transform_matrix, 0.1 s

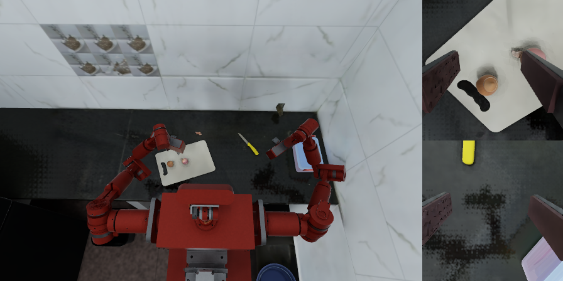R 398 -344 117, 22 8 -97, 58 -81 6, 72. L 403 202 94, 11 -3 -99, -32 -95 -1, 59. Camera -106 -22 1208, 46 1 -89, 2 -100 -1
right matrix: 0.785 0.580 0.219 0.398 0.578 -0.812 0.082 -0.344 0.225 0.062 -0.972 0.117; gripper: 0.072
left matrix: 0.940 -0.323 0.108 0.403 -0.321 -0.946 -0.031 0.202 0.112 -0.006 -0.994 0.094; gripper: 0.059

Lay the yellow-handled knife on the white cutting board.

right matrix: 0.784 0.579 0.226 0.433 0.566 -0.815 0.123 -0.304 0.256 0.031 -0.966 0.099; gripper: 0.060
left matrix: 0.942 -0.308 0.135 0.431 -0.307 -0.951 -0.029 0.252 0.137 -0.014 -0.990 0.099; gripper: 0.057
